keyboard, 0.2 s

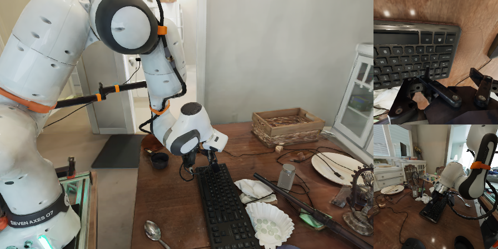R 108 571 731, 29 90 34, -21 -28 94, 85. Camera 617, -1 46 89, 100 2 0

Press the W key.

> f1 x1
